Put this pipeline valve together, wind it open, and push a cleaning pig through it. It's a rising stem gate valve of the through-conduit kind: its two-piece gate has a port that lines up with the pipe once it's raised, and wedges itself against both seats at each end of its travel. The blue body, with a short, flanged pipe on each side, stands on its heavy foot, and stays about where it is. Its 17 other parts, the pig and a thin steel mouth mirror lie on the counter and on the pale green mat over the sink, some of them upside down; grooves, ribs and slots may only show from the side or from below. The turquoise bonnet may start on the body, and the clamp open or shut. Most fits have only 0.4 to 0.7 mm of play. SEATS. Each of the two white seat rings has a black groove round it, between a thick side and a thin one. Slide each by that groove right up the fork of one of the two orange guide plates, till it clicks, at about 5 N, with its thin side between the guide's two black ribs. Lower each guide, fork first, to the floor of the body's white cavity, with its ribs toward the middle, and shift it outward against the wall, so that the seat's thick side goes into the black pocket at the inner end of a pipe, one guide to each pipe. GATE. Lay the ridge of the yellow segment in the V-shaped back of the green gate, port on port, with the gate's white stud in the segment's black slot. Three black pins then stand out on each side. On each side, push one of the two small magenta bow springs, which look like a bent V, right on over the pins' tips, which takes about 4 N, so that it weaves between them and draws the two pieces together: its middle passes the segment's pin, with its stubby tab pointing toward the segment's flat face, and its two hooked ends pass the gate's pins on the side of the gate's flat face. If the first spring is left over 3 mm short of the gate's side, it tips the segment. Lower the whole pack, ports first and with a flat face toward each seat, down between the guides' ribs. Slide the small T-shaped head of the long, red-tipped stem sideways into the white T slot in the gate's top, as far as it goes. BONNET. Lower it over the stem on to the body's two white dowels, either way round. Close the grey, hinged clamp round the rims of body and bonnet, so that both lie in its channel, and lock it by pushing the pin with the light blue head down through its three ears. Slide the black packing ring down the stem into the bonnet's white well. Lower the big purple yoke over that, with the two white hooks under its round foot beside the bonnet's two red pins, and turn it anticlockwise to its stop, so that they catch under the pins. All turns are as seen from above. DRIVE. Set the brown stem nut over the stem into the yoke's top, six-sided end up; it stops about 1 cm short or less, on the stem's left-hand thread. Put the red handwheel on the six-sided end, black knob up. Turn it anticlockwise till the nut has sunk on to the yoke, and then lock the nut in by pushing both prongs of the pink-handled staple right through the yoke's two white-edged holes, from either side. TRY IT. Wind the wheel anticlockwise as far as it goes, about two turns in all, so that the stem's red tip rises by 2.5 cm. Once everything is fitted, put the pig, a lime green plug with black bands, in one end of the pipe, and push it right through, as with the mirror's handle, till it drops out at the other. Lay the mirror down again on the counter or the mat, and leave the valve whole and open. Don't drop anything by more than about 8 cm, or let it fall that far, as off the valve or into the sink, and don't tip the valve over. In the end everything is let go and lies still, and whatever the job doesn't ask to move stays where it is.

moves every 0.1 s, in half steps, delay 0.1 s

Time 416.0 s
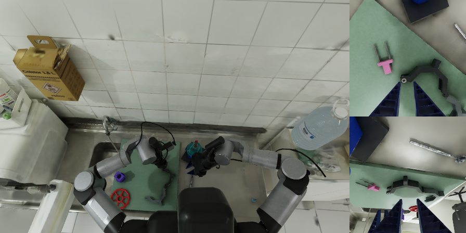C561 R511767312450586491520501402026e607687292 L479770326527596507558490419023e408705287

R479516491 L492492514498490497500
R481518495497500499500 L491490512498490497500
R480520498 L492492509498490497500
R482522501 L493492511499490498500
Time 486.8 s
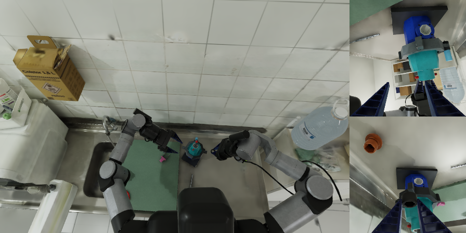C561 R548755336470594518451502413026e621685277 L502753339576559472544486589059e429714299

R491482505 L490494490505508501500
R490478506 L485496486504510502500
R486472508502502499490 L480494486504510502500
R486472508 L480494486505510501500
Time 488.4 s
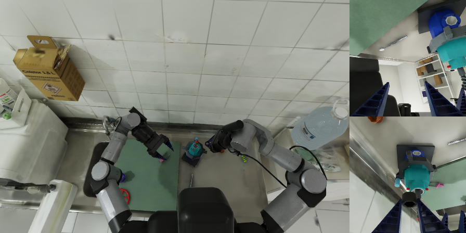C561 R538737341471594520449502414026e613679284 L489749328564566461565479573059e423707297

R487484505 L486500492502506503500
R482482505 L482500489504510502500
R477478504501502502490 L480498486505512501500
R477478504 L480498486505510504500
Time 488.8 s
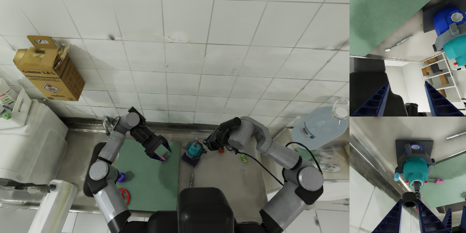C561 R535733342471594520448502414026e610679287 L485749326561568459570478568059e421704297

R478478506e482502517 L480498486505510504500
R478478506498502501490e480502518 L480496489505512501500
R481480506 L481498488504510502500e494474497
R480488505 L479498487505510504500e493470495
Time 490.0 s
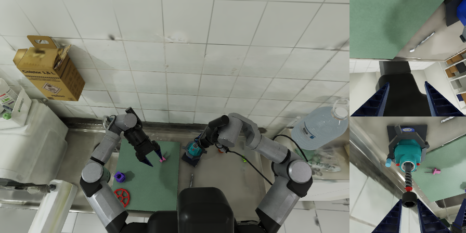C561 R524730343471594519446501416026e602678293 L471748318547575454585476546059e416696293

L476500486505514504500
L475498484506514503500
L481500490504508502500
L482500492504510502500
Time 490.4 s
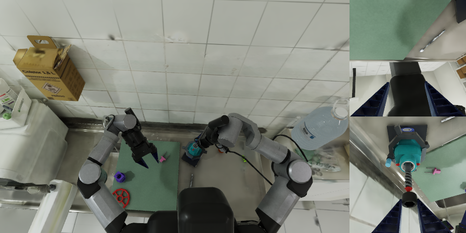C561 R524730343471594519446501416026e602678292 L467748315541578452589477539059e415693292

L476502491506514503500e496474493
L474500487506514503500e495470491
L472502488505514504500
L472502488506514503500
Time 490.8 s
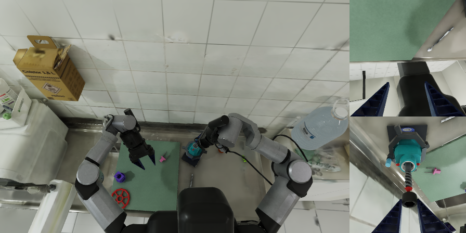C561 R524730343471594520446501416026e602678292 L462749313535580452593477529059e413690290

L472502488506514503500
L473502490506514503500
L473504490506516503500e498476492
L471502489506516503500e497474490
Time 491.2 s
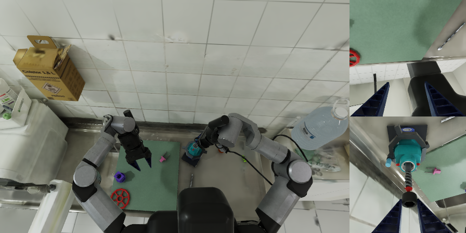C561 R524730343471594520446501416026e602678292 L456749311529583452596477517059e412688289

L473502490505512504500
L474504492505514504500
L473506493506516503500
L473506493506516503500
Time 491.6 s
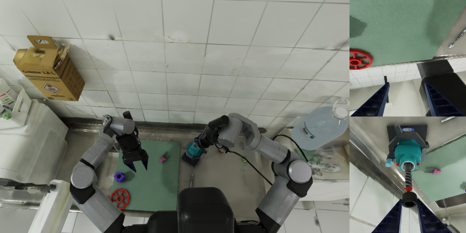C561 R524730343471594520446501416026e602678292 L451750309522586453598479507059e411684287

L472506491506514503500e496480489
L477506492505512504500e498476489
L475506493505512504500
L474508494506516503500
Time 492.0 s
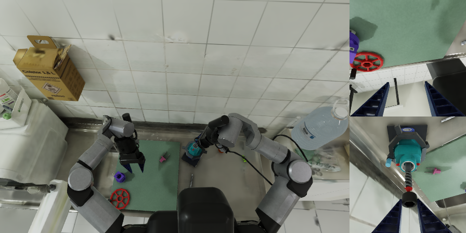C561 R524730343471594520446501416026e602678292 L446752307515588455598481497059e409682284

L472508495506516503500
L474508494506516503500
L479508496505512501500
L480508498505512501500
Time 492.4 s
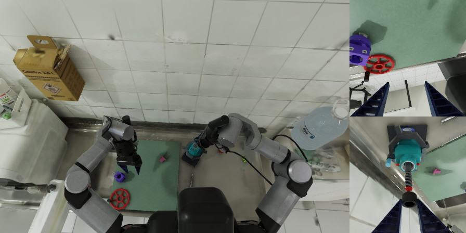C561 R524730343471594520446501416026e602678292 L440754306509590458597483486059e408681282

L476510498506514503500e498482489
L473512497506516503500e498480489
L471510498507516505500
L478508499505512504500
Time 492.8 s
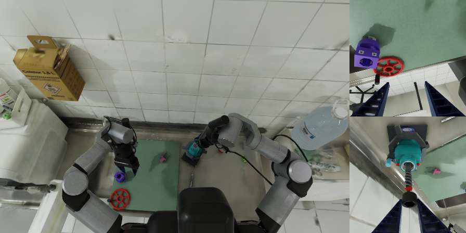C561 R524730343471594520446501416026e602678292 L435756306503592462596486474059e406679280

L481510499504512502500
L476514502506516503500
L474516499506516503500
L473514497506516503500
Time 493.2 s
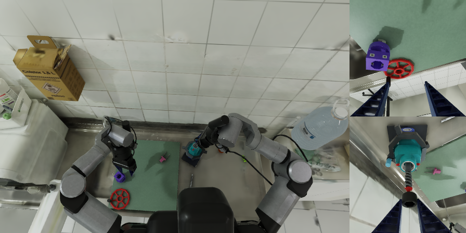C561 R524730343471594520446501416026e602678292 L430758307497594466593489464059e405678278

L480512498504512502500
L484512500504510502500
L480514502504512502500
L479514500504512502500
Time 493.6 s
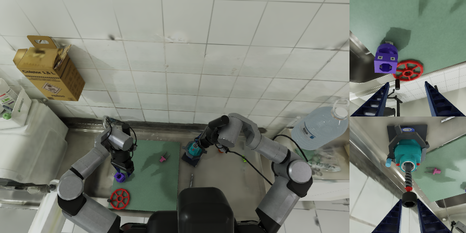C561 R524730343471594520446501416026e602678292 L426761307493595470589493456059e403679276

L482512501504510502500
L485512502504510502500
L487512501504510502500
L488510500501508502500
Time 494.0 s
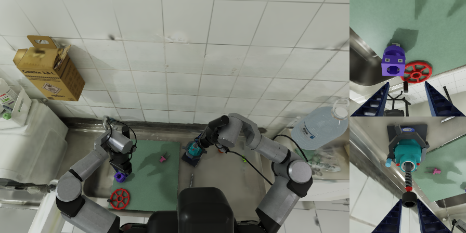C561 R524730343471594520446501416026e602678292 L423763307489596473586496449059e402679275

L488508500501506502500
L489508502503506501500
L489508502503506501500
L491506501501504502500
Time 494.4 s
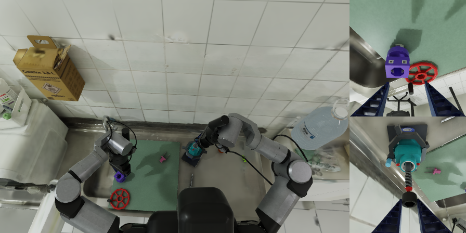C561 R524730343471594520446501416026e602678292 L421765308488596476584497445059e402679274

L493506500501504502500
L494506501501506502500
L494506501
L494506501501504502500
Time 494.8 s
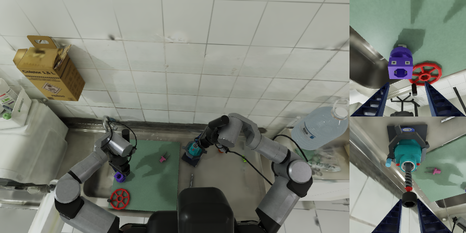C561 R524730343471594520446501416026e602678292 L420766308486596477582498443059e401679274

L492506502
L493506500501504502500
L491506501503504501500
L494506501
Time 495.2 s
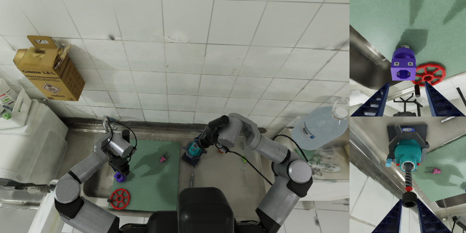C561 R524730343471594520446501416026e602678292 L419767309485597479580500441059e401679274

L494506501500504500500
L494506501501506502500
L494506501
L495504499
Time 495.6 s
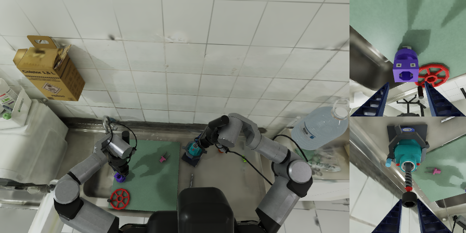C561 R524730343471594520446501416026e602678292 L418768309484597480579501438059e401680273

L495502499
hold
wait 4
R501508502
R503514501498500501490
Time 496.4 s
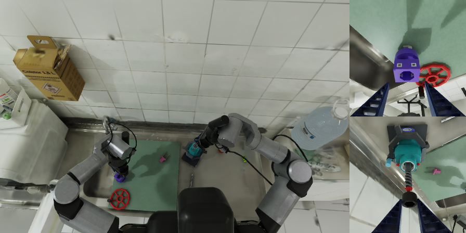C561 R524730343471594520446501416026e603678292 L417768309484597480579501438059e400680273

R504514500
R502512499
R500512500
R502514499
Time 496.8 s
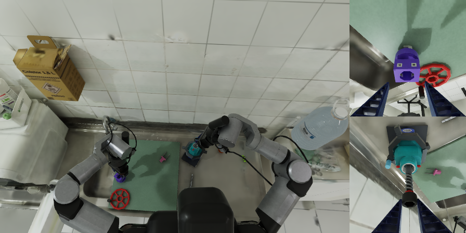C561 R525733343470594519446500416026e603679292 L417768309484597480579501438059e400680273

R502510499
R502510499
R500510500
R500510500
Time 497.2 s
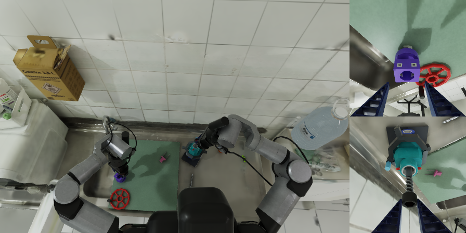C561 R525734343470594519446500416026e603680292 L417768309484597480579501438059e400680273

R500506500
R502504499
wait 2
R500520500
R500536500
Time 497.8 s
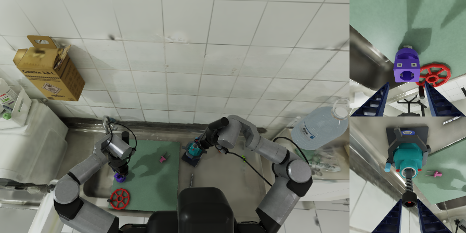C561 R525736343470593519446500416026e604681293 L417768309484597480579501438059e400680273

R501546497
R499542498
R501526497
R499522498
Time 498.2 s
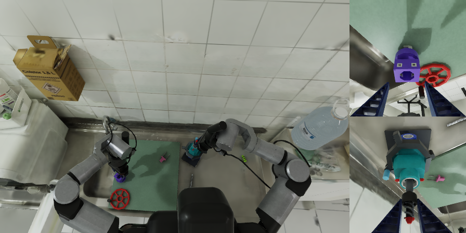C561 R525744343471594519446500416026e605683293 L417768309484597480579501438059e400680273

R497522499
R500524496
R499516498
R499512498
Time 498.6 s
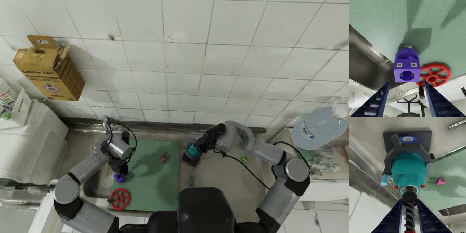C561 R525748343471594519446500416026e605685293 L417768309484597480579501438059e400680273

R499512498
R499514498
R499512498
R499512498
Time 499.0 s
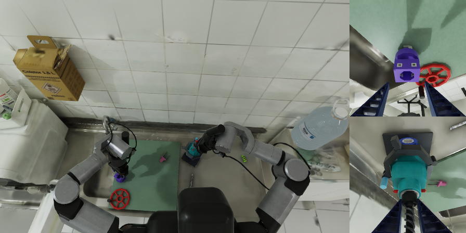C561 R525750343471594519446500416026e605686293 L417768309484597480579501438059e400680273

R499512498
R500510500
R500504500
hold
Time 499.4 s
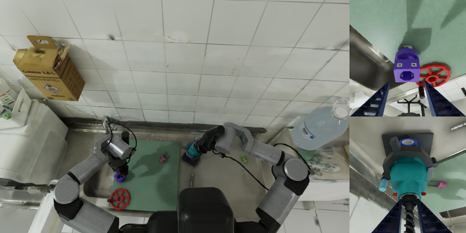C561 R525751343470594519446500416026e605686293 L417768309484597480579501438059e400680273

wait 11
R499504498500500500514
R499502498500500500508
R501502497500500500505
R501504497
R501502497
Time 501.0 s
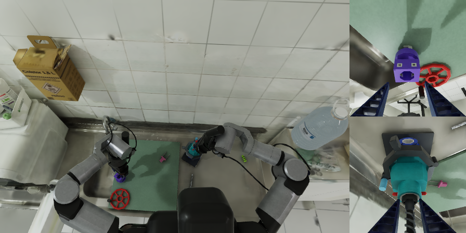C561 R524751343470593520446500416033e605686293 L417768309484597480579501438059e400680273

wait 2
L500506500
L499512498
L498516497
L500514496
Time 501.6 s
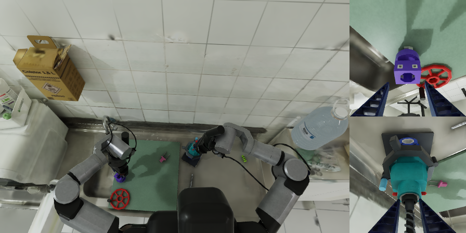C561 R524751343470593520446500416033e605686293 L417770309484597480579501439059e400680273

L500512496
L500512496
L501508497
L501506497
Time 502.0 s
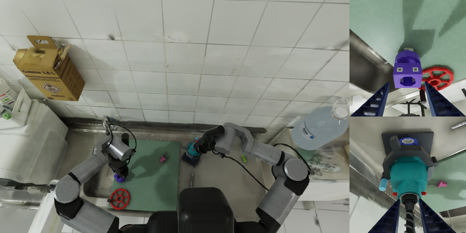C561 R524751343470593520446500416033e605686293 L416772308484597480579501439059e400681273

L502506499e495512499
L501508497e495514499
L503508498
L501506497
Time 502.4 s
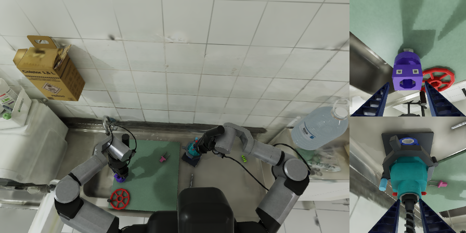C561 R524751343470593520446500416033e605686293 L416774308484597480579501439059e399683273

L502506499
L501508497
L501506497
L501506497
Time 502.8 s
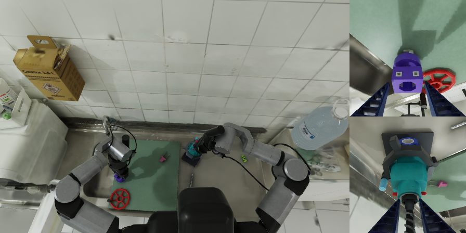C561 R524751343470593520446500416033e605686293 L416775308484597480579501438059e399683273

L500506500
L501508497
L501508497
L501508497
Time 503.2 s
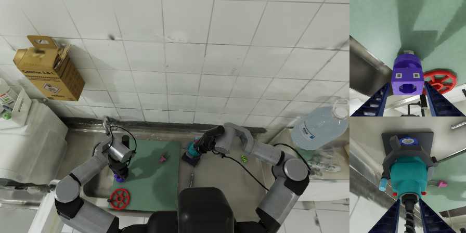C561 R524751343470593520446500416033e605686293 L416776308484597480579501439059e399683273

L502504499
hold
L502500499500502500460
L502500499500502500460
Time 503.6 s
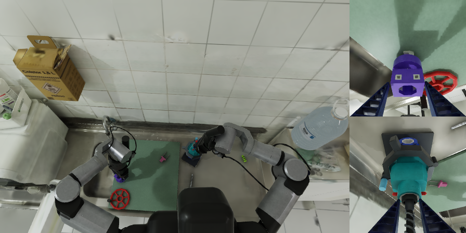C561 R524751343470593520446500416033e605686293 L416776307484597480579501438046e399684273

L502500499500502500460
L502500499500502500460
L502500499500500500460
hold
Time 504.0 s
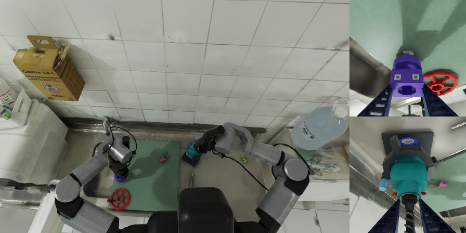C561 R524751343470593520446500416033e605686293 L416776307483597480579501438046e399683273

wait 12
R505490497 L501488502
R507480496 L502476503
R504480500 L499480505
R501472502 L502480508503500501490
R504468500 L506474506503498501490
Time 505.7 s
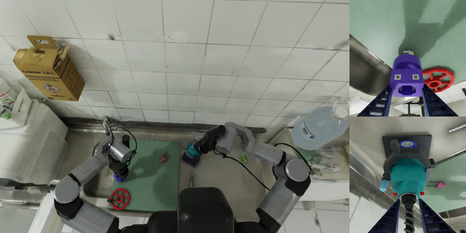C561 R526749342471594518446499416033e606685292 L417773307483596480579500438046e399682272

R504464500 L509470508504496500490
R503470501 L506476506
R510476501 L509480508504494502490
R517478502 L518480511505490501490
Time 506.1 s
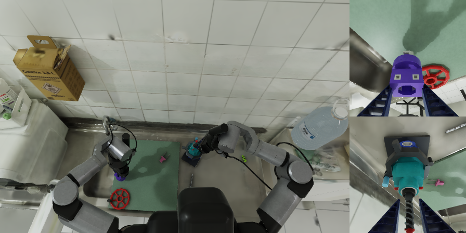C561 R528745341471594518446500416033e607683291 L418768308484597481581502441046e400681272

R522478501 L523480512505492501490
R521480500500500504500 L521480513505492501490
R521480500 L521480513505492501490
R522480501 L521480513506492503490
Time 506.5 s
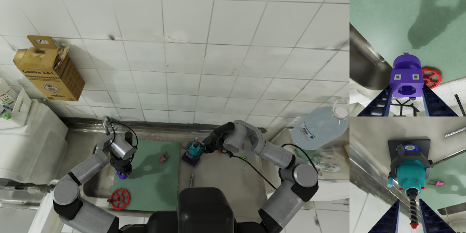C561 R533742341470594518446498416033e611682288 L423765310484597483585505447046e401680273

R515482503 L517486509505496501490
R518488503 L517486509504496500490
R524492505 L519482510505492501490
R528494505 L521480513505490501490
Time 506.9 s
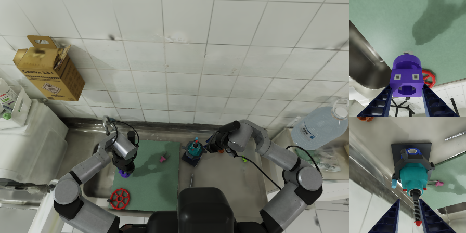C561 R538741341470594518446499416033e613682285 L427762311484598486588507452046e402679275

R528494505 L521480513505492501490
R526492506 L521480513505492501490
R525492504502500503500 L521480513505490501490
R525492504 L521480513505490501490
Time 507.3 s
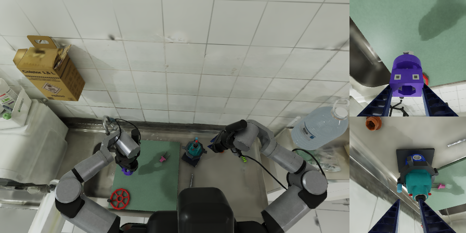C561 R544741341469593518446498416033e616682282 L432759313484598487591509459046e404678276

R515494505 L512488509504496500490
R515496505 L512488509504496500490
R522498506 L518484511505492501490
R527500507e512510489 L523480512505490501490
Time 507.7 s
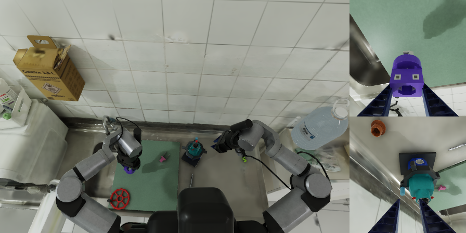C561 R548742341469593518446498416033e619683279 L435756314485598489593510464046e405677278

R526500508e510510490 L523480512504490500490
R526500508 L521480513504490500490
R526498508 L521480513505492501490
R525498507 L520482511505492501490
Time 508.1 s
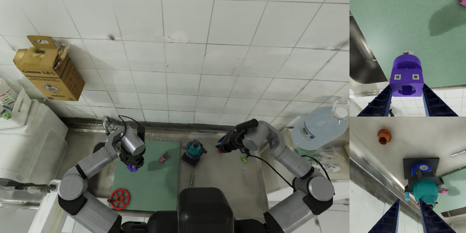C561 R554743341469593518446498416033e621684277 L440753316485598491595512471046e408675279

R523498508503502501500 L520482511506490499490e515484505
R518496508 L521482513506490499490e515484505
R516496507502500499500 L521482513505490501490
R517496506 L523482512505490501490
